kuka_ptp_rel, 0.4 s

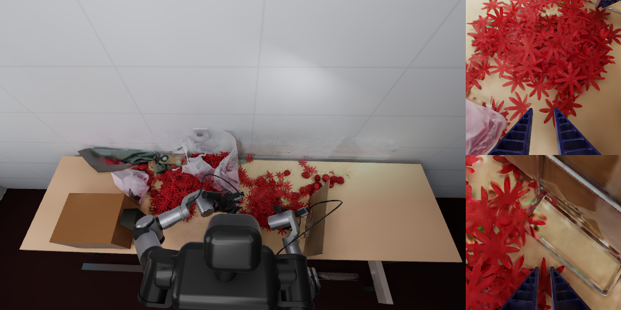R joints -4 -20 11 -112 8 94 -14, 302 -355 21, 24 -44 -86, -88 -47 -1, 16. L joints -41 39 -51 -103 57 49 104, 365 -45 106, 22 -67 -71, -95 -31 0, 28. Camera -35 -41 1359, 50 3 -87, 3 -100 -2

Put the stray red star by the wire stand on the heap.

R: PTP_REL {A1 -0.39, A2 -0.60, A3 0.83, A4 1.27, A5 -0.12, A6 -0.64, A7 1.57}
R: GRIP(15.2)
L: PTP_REL {A1 5.83, A2 8.16, A3 2.68, A4 -8.76, A5 0.02, A6 -1.06, A7 -1.72}
L: GRIP(34.7)
